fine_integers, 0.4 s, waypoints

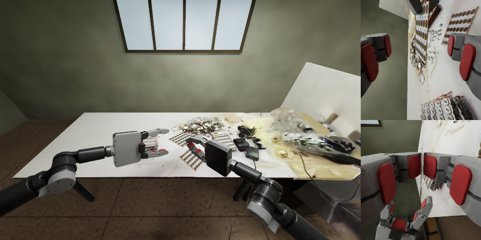R 571 -47 178, 73 62 -27, -26 -11 -96, 9. L 551 78 200, 52 -78 -34, -46 7 -88, 106. Base. Camera 76 -1 713, 79 0 -61, 0 -100 0
57052,-4722,17839,-16666,8609,-5415,897,55091,7832,20030,-11126,21996,-17229,10600,0,0,0

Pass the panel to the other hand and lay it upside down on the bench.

57052,-4722,17839,-16666,8618,-5417,867,54885,6952,20014,-10843,22008,-17555,10580,-6,-5,-1
